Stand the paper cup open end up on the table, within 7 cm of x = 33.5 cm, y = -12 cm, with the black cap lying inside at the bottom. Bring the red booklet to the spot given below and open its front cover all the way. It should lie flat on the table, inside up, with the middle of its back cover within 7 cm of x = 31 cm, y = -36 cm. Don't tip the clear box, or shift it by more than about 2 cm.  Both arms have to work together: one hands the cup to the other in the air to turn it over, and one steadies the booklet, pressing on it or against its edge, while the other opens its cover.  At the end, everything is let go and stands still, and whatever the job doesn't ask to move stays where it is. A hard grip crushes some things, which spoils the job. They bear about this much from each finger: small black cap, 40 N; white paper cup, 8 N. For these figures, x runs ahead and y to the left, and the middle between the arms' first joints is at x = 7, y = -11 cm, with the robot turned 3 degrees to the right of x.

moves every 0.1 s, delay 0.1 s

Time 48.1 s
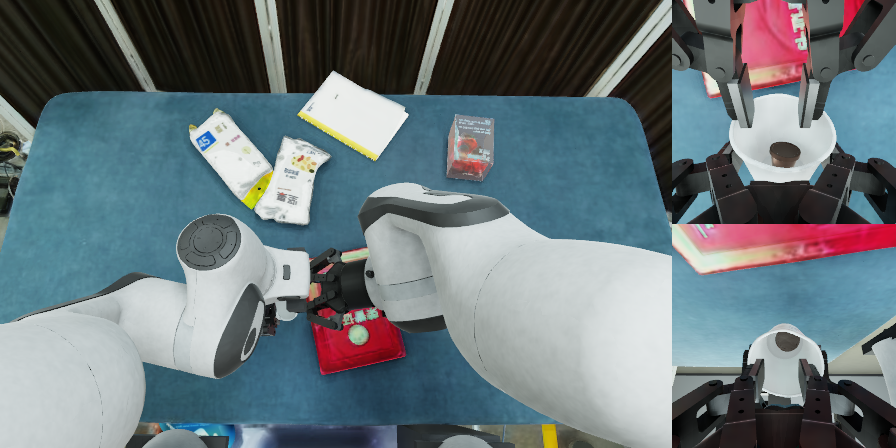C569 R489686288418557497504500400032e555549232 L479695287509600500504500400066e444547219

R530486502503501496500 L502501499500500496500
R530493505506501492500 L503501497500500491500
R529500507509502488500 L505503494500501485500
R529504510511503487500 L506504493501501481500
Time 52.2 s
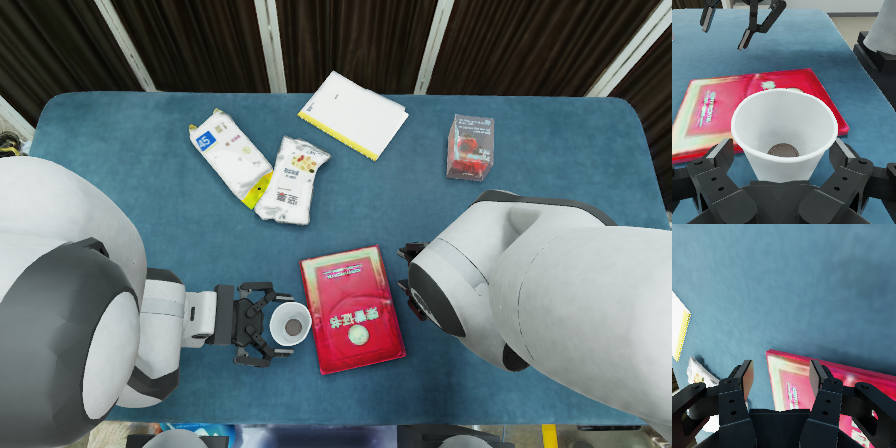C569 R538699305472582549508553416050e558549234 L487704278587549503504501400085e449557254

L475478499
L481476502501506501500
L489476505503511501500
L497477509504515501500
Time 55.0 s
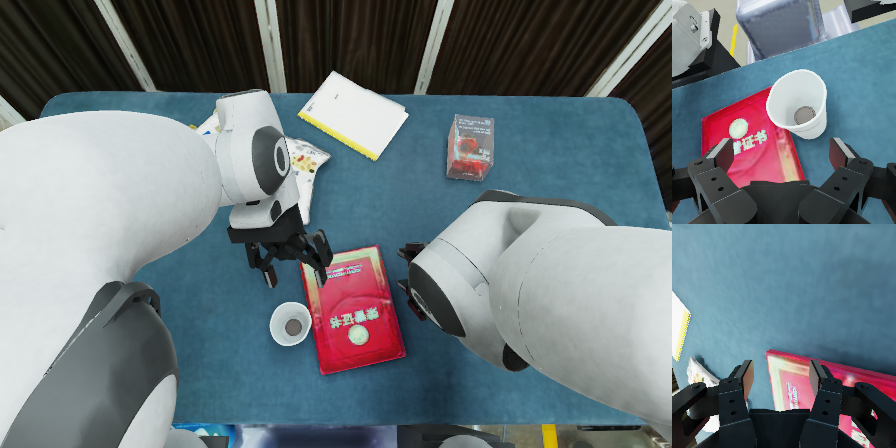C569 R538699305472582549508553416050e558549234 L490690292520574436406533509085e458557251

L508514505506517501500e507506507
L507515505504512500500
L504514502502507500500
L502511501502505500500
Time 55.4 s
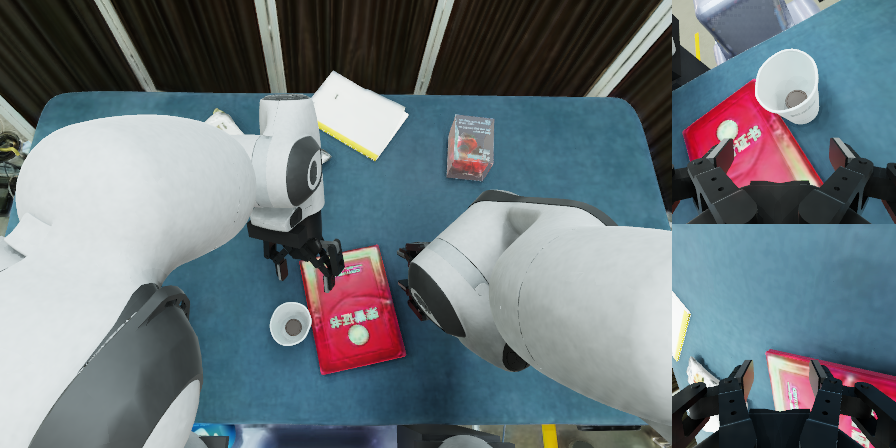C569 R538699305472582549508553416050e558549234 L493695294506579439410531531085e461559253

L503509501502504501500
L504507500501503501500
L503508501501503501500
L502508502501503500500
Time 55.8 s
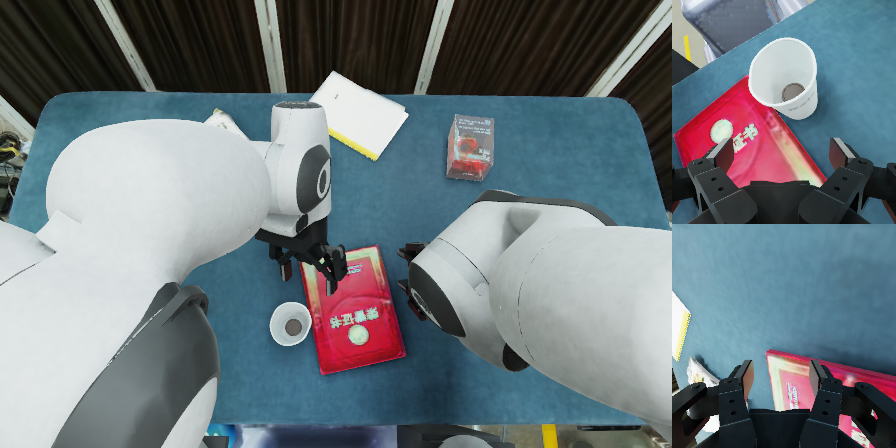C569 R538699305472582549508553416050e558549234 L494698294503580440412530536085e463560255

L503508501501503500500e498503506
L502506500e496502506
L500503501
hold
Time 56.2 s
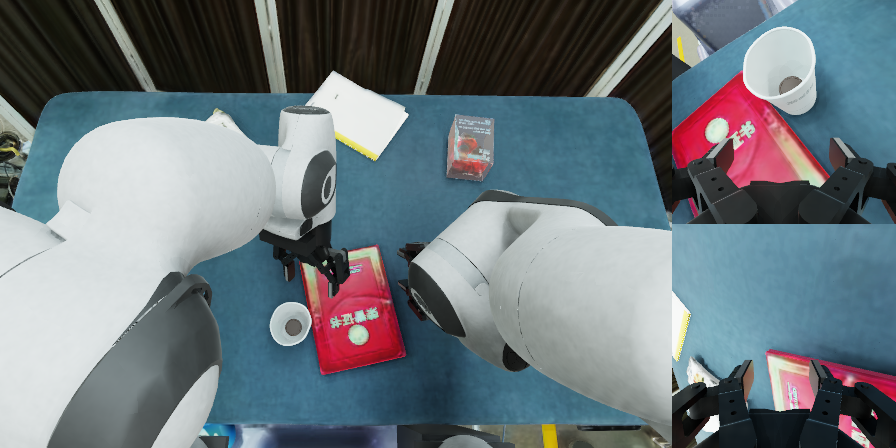C569 R538699305472582549508553416050e558549234 L495701294501581441413530539085e463561256

hold
hold
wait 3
R500507500 L500507500500501500485
R500513500 L500513501500501500485
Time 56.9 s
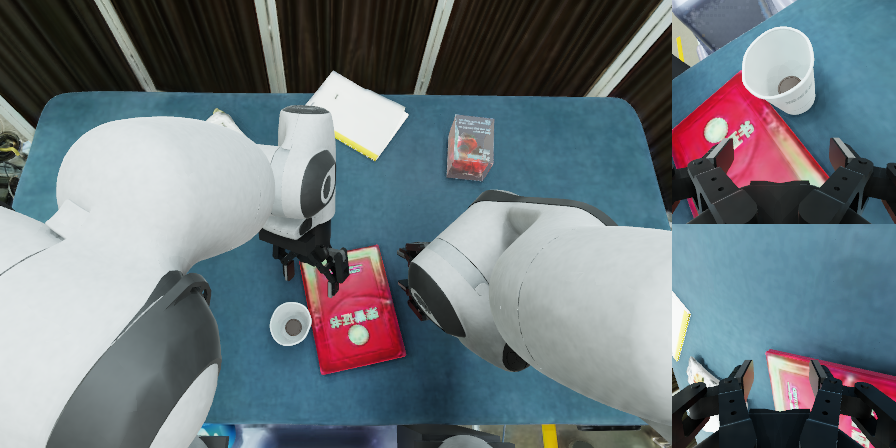C569 R538699304472582549509553416050e558549235 L495701294501581441413529539083e463562257

R500523501 L501521502500500500488
R501526503 L501524502
R500521502 L502518501
R498513501 L503512501e496506510
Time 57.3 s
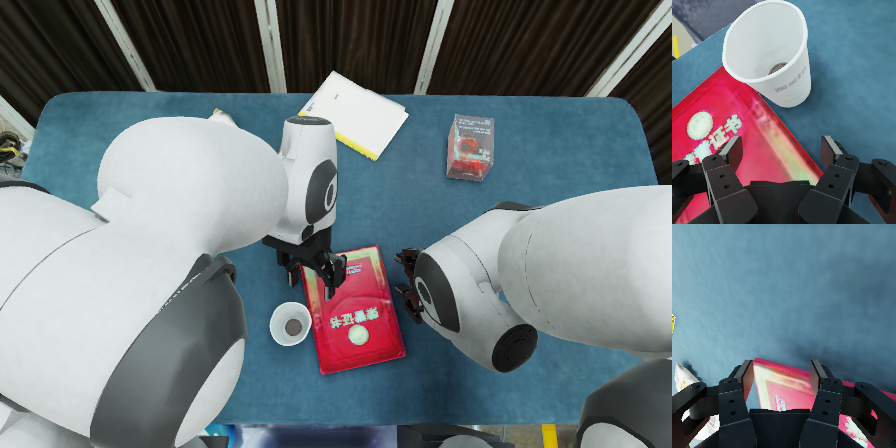C569 R537708304472582549508553416050e561552245 L495709294500581441413529539070e465566261

R496505500 L505504502e493502507
R495504500 L504503503
R498503500 L504502501
R501502501e495501501 L506501500
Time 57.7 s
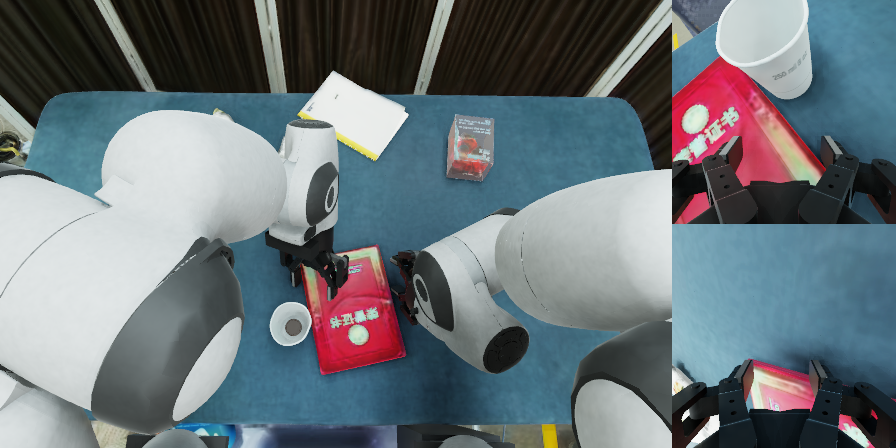C569 R536710304472582549509553416050e562554248 L496711295500581441413529539070e464567264

Re493500500 L505498500
L502495501
L501491500e490494498
L502487500e488492496
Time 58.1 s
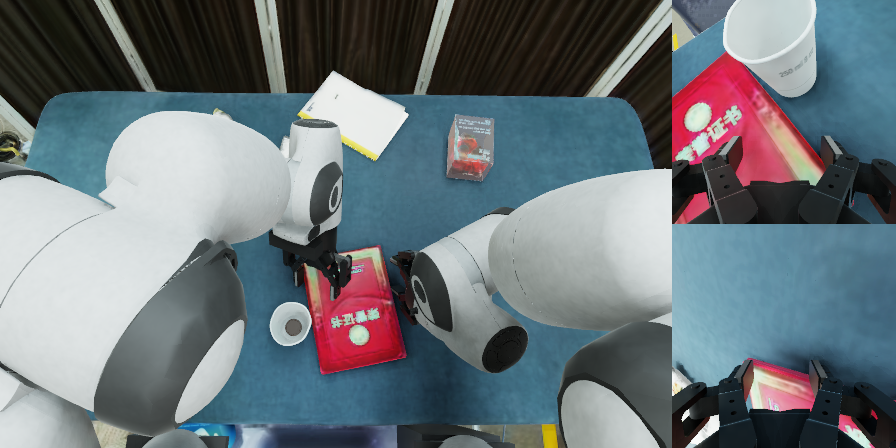C569 R536710304472582549508553416050e560554249 L497710295500581441413529539070e464567263

L501485500503497499500
L502486500505495498500
L504484498505494498500
L504484499505493498500
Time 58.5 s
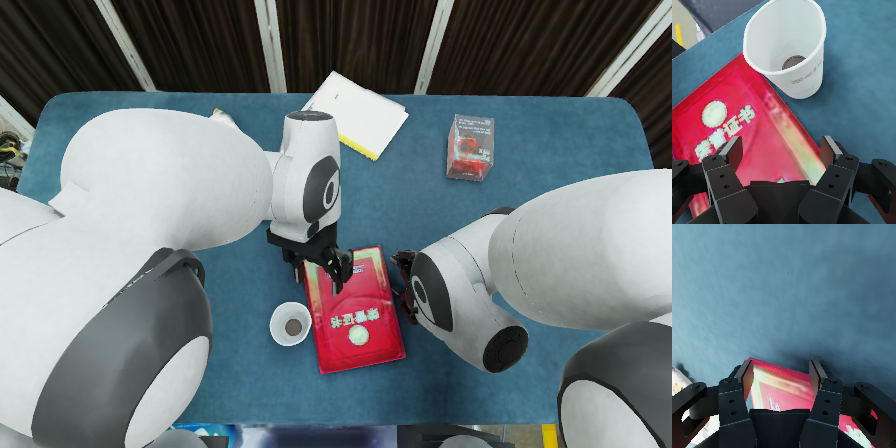C569 R536710304472582549509553416050e560554249 L498704296504583445411529536070e460563259

L506483502506492496500
L506483501506491495500
Re493500499 L506483500505490494500
Re493500498 L508482502505490494500
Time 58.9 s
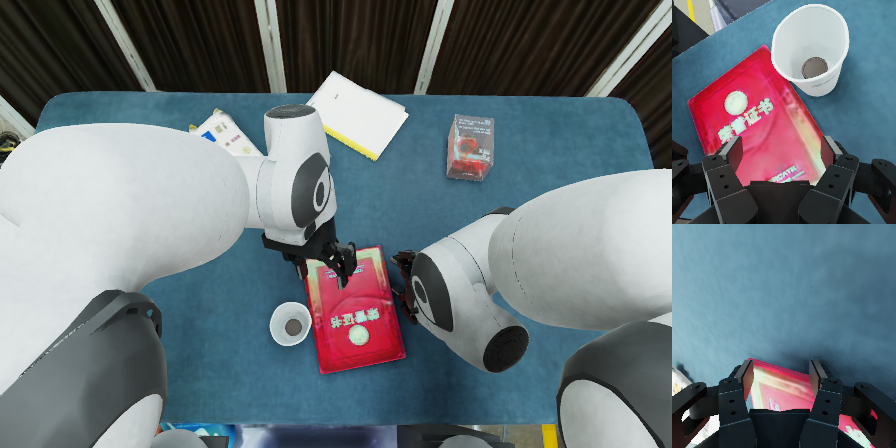C569 R536710304472582549508553416050e560554249 L501697297515587452409531528070e456557251

R498499500 L509482502505490494500
L510482502505490494500
R503500500 L510484502505489494500
L510484502505489494500
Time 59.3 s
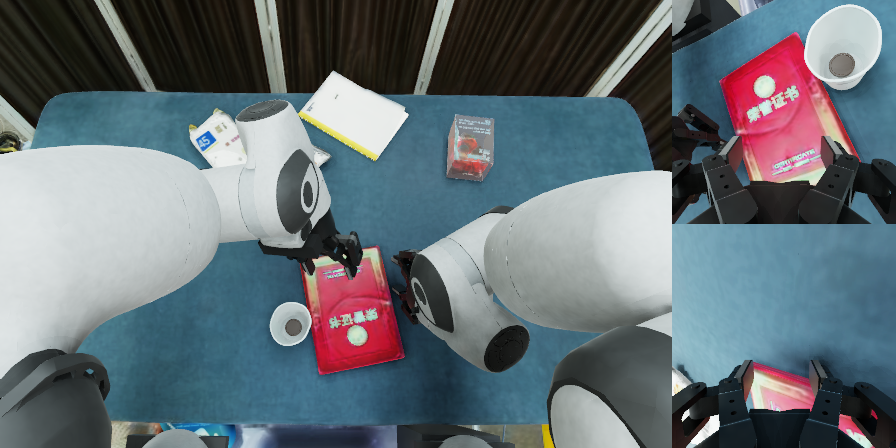C569 R536710304472582549508553416050e559554248 L505689299529588462408537516070e452552243

L512484502506489493500
L513484503506489493500
L513490502505491497500
L512496502505492501500
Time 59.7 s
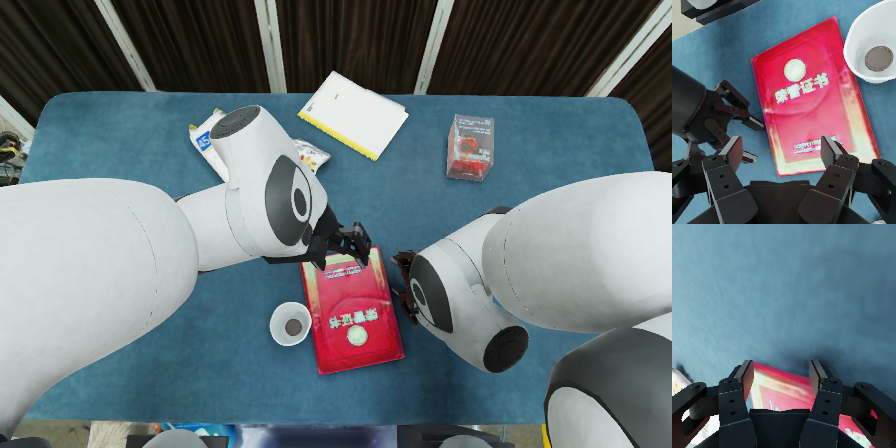C569 R536710304472582549508553416050e559554248 L510682301541587474410544505070e450550236

L514497504503492504500
L514495504501492505500
Re494500499 L513494506496493507500
Re493500498 L512494508494494507500
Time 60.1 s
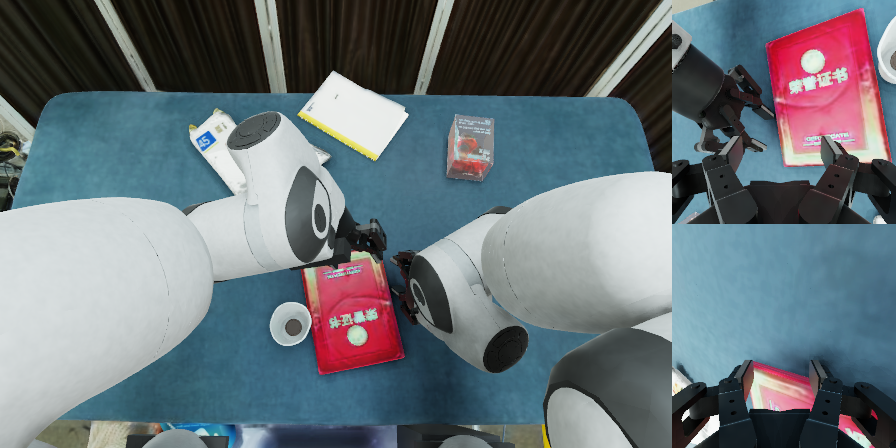C569 R536710304472582549508553416050e558554248 L516680302539590481408539495070e451549234

L510497507493495507500
L505498505497497504500
R504501501 L503498502497498503500
R499500500 L504498502497497503500
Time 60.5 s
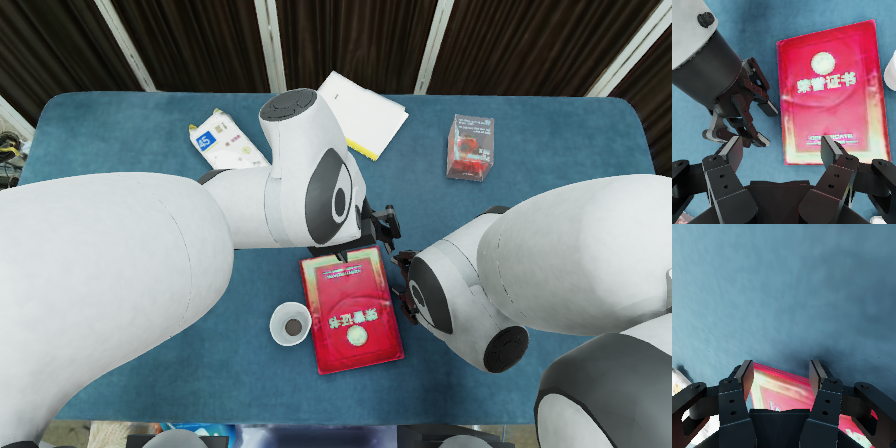C569 R536710304472582550508553416050e557554248 L520679305533591476406531486070e453551238

R498500500 L505498504496497504500
L506498505497497504500
L505498503497498504500
L505498503497498503500
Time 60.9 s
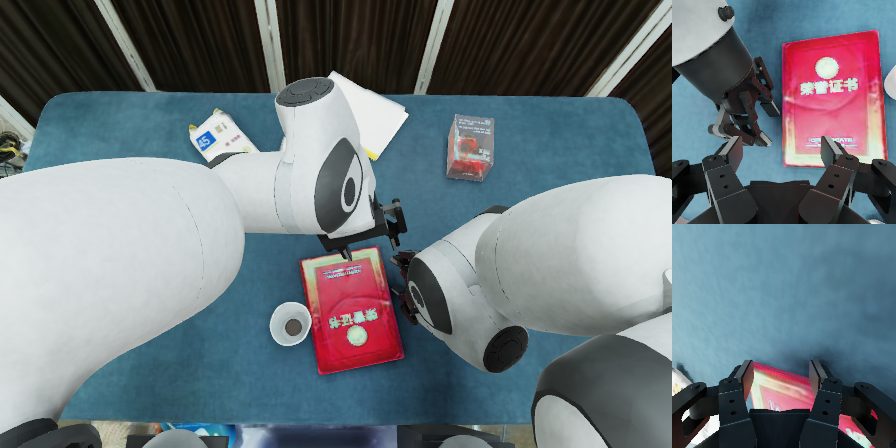C569 R536710304472582549508553416050e557554248 L522678306530592473405525481070e454551240

L502499502498499502500
hold
hold
hold
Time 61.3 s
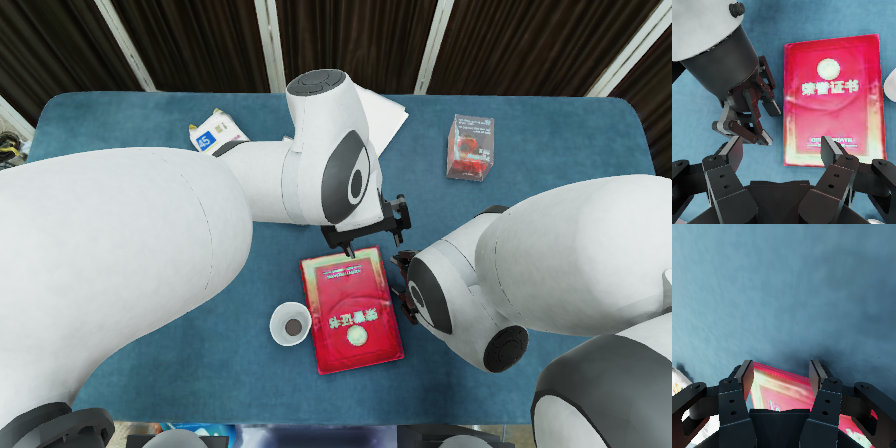C569 R536710304472582549508553416050e557554248 L523678307528592471405522479070e455552241

hold
R499500500 L494504497499504499500
L489508495497508499500
R498500499 L481513493495512499500
R498500499 L478516494495516499500
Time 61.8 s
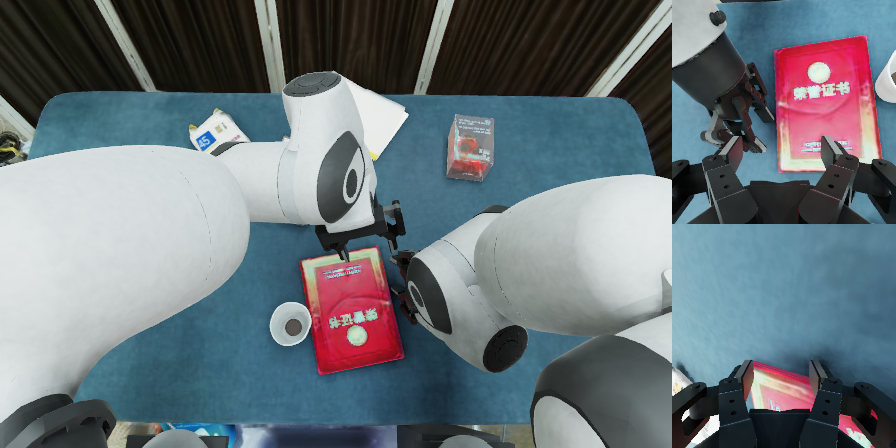C569 R536710304472582549509553416050e557554248 L520680304526591467404523487070e455553242

R498500499 L477517493495517499500
L477517493495517499500
L477517492495517499500
L477517493495517499500
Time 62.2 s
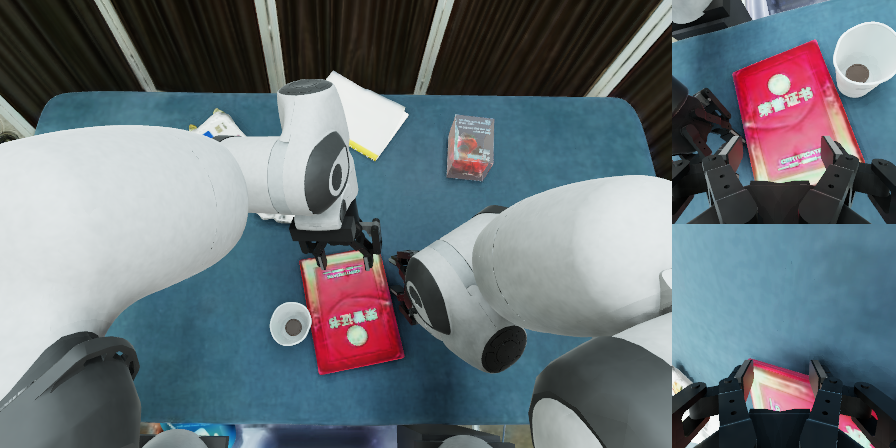C569 R535710304472582549509553416050e556554248 L510687300517587454403524510070e456555248

L477516493495517499500
L477516493494516499500
L479518493494516499500
Re494500499 L481519494495517499500
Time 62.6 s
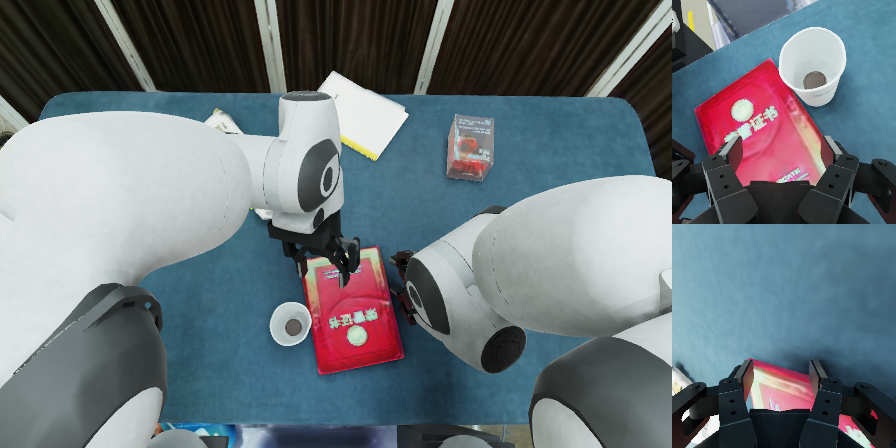C569 R535710304472582549509553416050e556554247 L500694296505583445409527531070e457558254

Re494500499 L488523497497510499500
L494524499
L498517501
R503500501 L500514500
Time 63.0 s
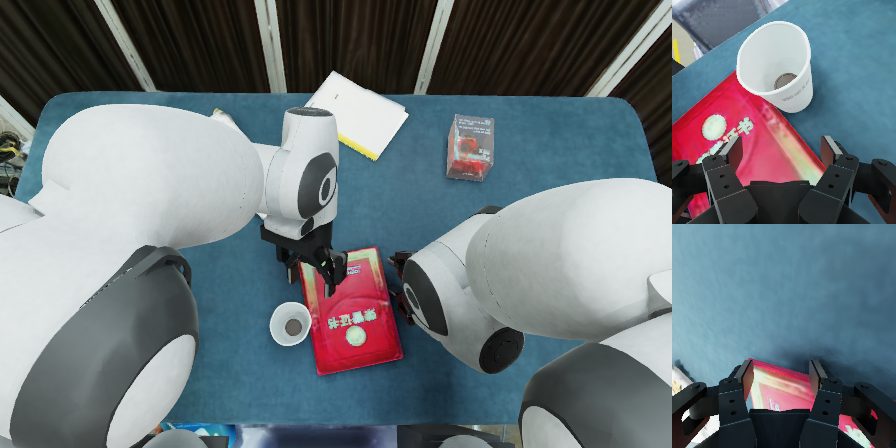C569 R535710304472582549508553416050e555553247 L495703295499581441413529541070e459563260

L502512501
L502515501e497508512
L502511501e495507511
L502507502
